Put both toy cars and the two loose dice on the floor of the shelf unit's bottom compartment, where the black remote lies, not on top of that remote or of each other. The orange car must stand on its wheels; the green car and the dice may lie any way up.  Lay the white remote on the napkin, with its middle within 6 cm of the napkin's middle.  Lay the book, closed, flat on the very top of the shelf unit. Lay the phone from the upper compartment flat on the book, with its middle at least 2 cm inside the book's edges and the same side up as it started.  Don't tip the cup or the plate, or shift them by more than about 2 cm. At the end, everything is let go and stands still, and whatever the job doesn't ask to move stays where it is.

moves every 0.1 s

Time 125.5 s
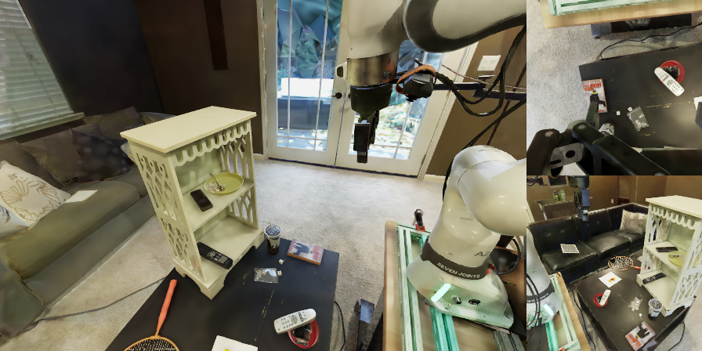C532 R562563368518598507449515415084e661502321

R493513496498499500500
R485525493496498500500
R483527492495498500500
R479533490493497500500
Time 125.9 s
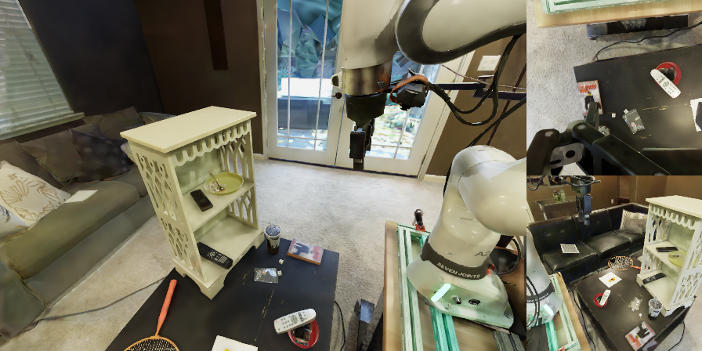C532 R559568367518598504450513414084e659501322

R476536488491497500500
R473540487490497500500
R477533489491497500500
R477534489491498499495
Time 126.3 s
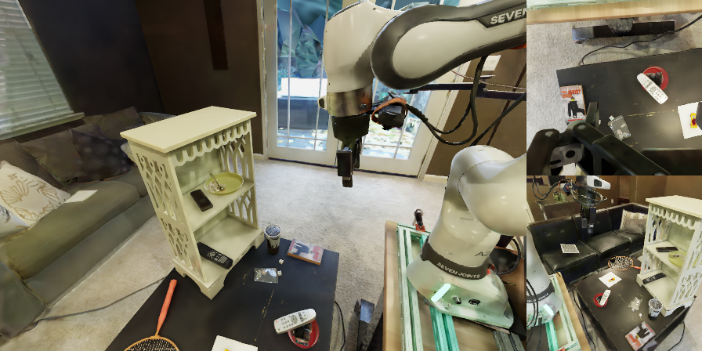C532 R554578364519598497452507413084e653497326

R475535488490498499495
R472539487489499499495
R476533489491499499500
R476535489491499499500
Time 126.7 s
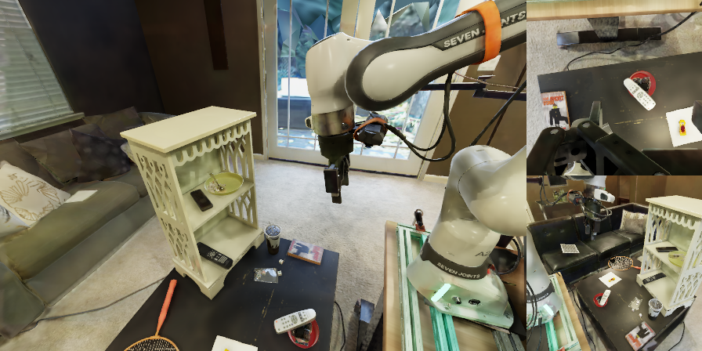C532 R548589361521597489452501412079e644492331

R475536489491500499500
R472539487491500499500
R476533489492500499500
R476535489493500499500
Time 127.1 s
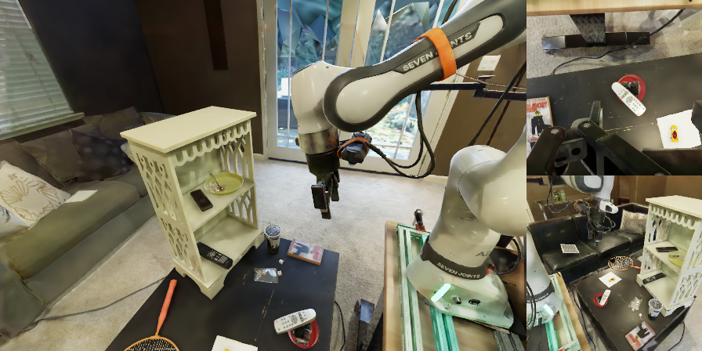C532 R542599358523596483451496413079e633489336

R473535489493501499500
R470538487493501499500
R473531489494501499500
R472533489495501499494
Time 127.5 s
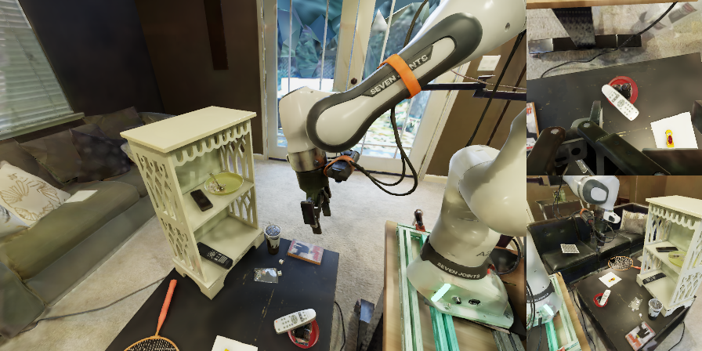C532 R537610355524594477450492414078e622487341

R470534488496501500494
R468538487496501500495
R472532488497501500500
R471534488497502500500
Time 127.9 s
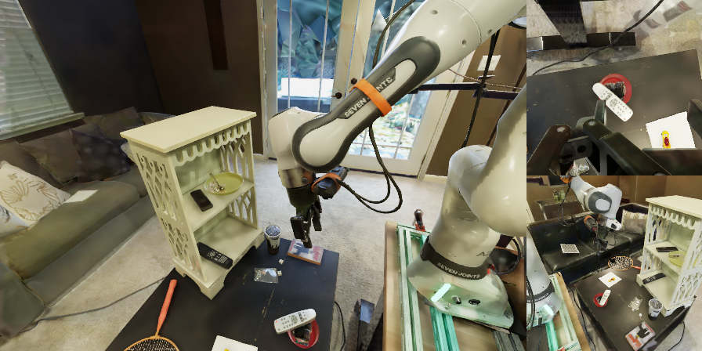C532 R531620352524594475449490414073e610488346

R470535488498503500500
R467538487499503500500
R472532488499503500500
R471534487500504501500
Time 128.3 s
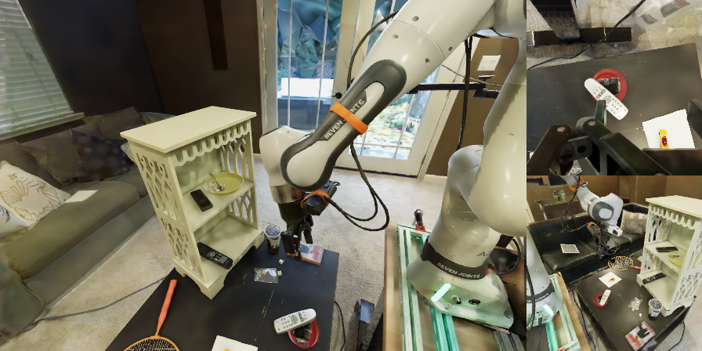C532 R526629350524593474449489415073e599490349

R470536487500504502500
R468540486501505502500
R472533487501504501500
R471535487502504502494
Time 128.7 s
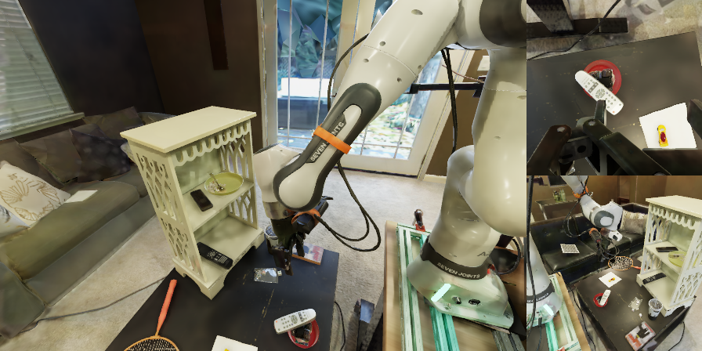C532 R519641346522594474447489416072e588494353

R470537487503504503494
R468540487504504503495
R474534489504503502500
R473536490505503503500
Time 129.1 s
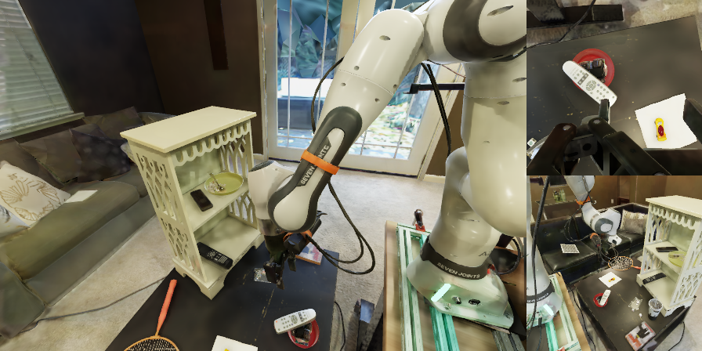C532 R513651343518595476445489417067e578499354

R471538492506503504500
R469541491507503505500
R474535493506502504500
R474537493507502505500
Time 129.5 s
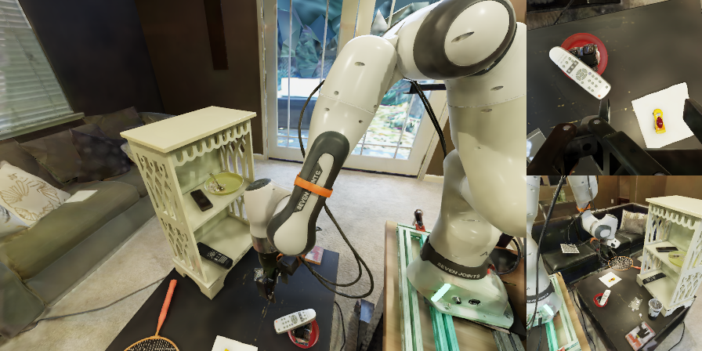C532 R507660339514597480445491417067e570505354

R472539495508502506500
R470542494509502507500
R474536495508501505500
R473537494508501506494
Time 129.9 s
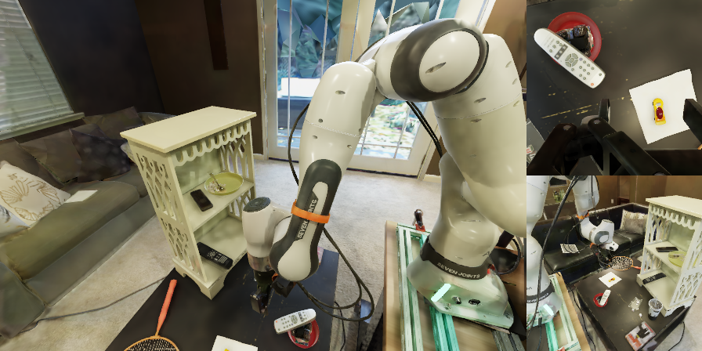C532 R501671337508599487445493417066e560513350

R471539495509501507495
R468542494510500509500
R473536495508500507500
R473538494509500508500
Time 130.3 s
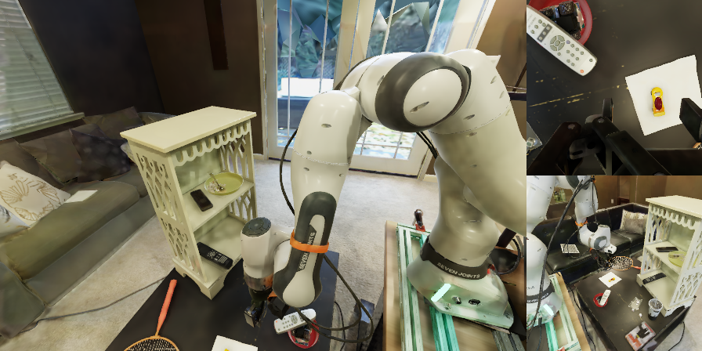C532 R495682334501600494445495416061e553521343

R471539495509499509500
R468541494510499511500
R472536494509499509500
R471537494509498510500
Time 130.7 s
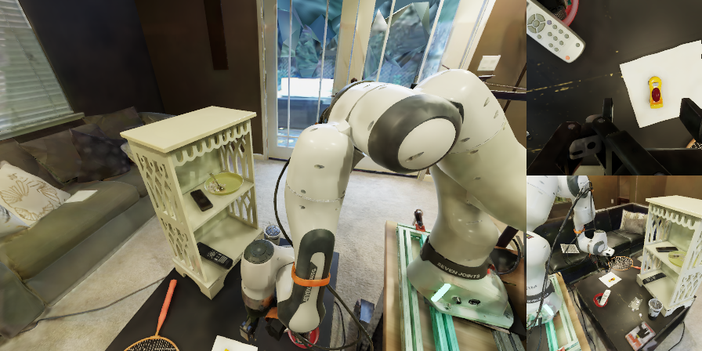C532 R489692331493600502447498415061e547531334

R469539494510497511500
R466541494511497512500
R471536495509498511500
R470538493509497512494
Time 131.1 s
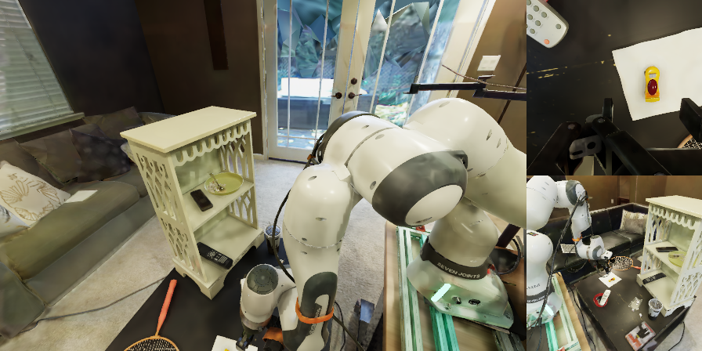C532 R483701329485598509450500414061e545542323

R470536493508497512494
R470534495507497512495
R472531495506497511500
R476525496505498509500
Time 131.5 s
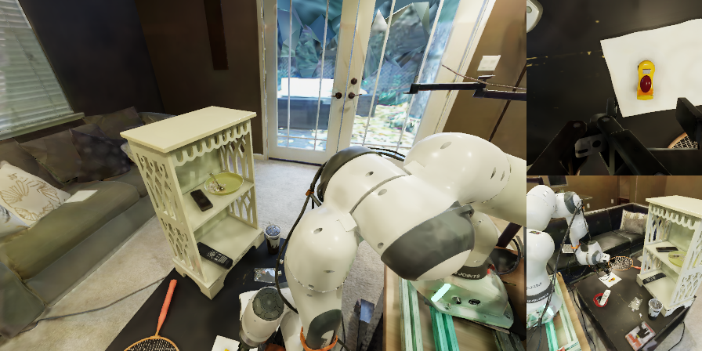C532 R477712327475596515454501411055e545556313

R478520498504498508500
R480515498503499508500
R481512498502499507500
R484510499502499506500
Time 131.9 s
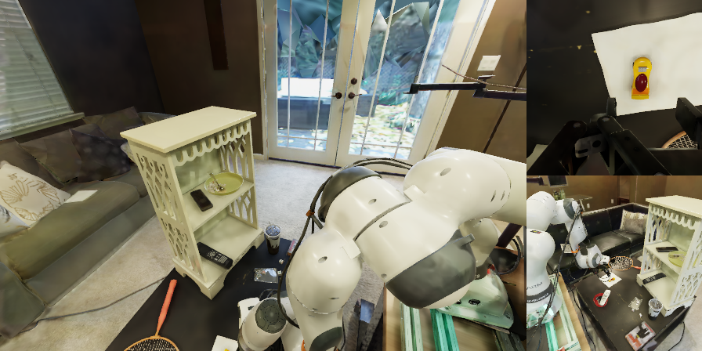C532 R474717326470594516456501410055e546564309

R485509499502499506500
R486508499501500506500
R487508498501500506500
R488508498501500505500
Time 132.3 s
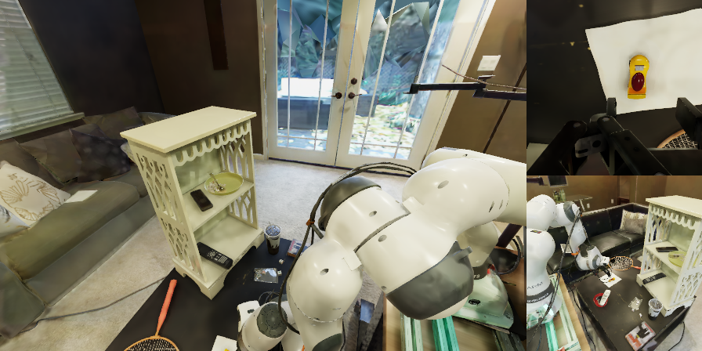C532 R472719325467593516457501410055e546568308

R490505499501500504500
R491502500501500504500
R492500500501501503500
R493499501501501503500
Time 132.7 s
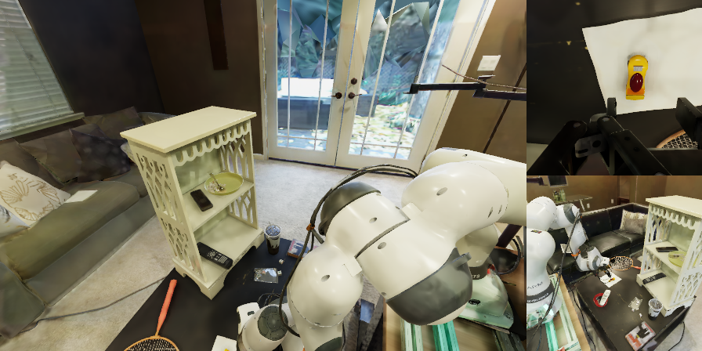C532 R471721325466592517458501409055e546570307

R493499500501501503500
R494499500501501503500
R495499500
R497500500
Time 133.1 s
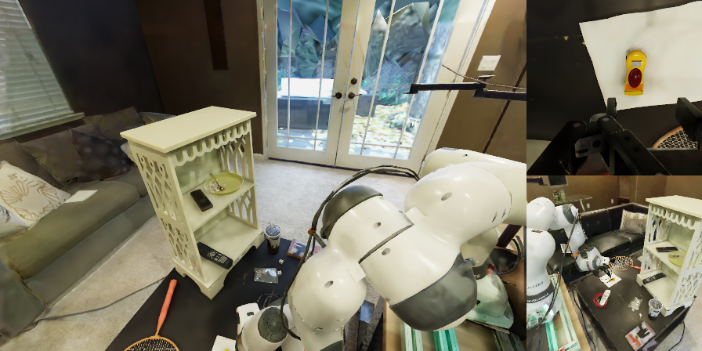C532 R470720325464592517457500410055e547571306

hold
hold
hold
hold
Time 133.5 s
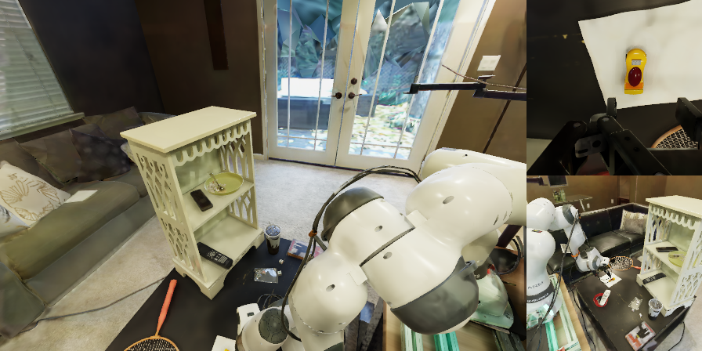C532 R470720325463591518457500410055e547572306

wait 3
R496509502499500498500
R492518503498500496500
R488529505497501495500
R487538506497500494500
R487545505498499495500
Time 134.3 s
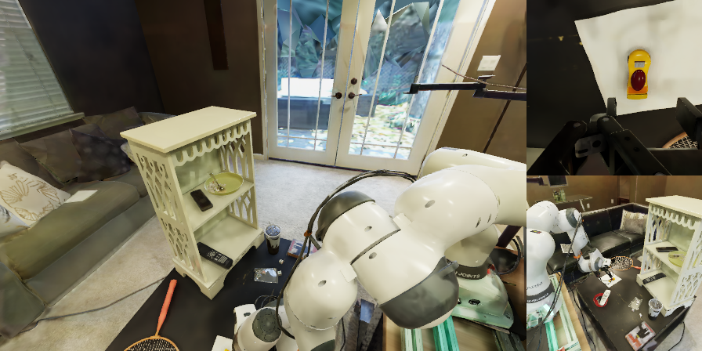C532 R467725327465592517455499411055e546576309

R488550503498498496500
R490549501499497497500
R491546498499497497500
R493532498500497497500
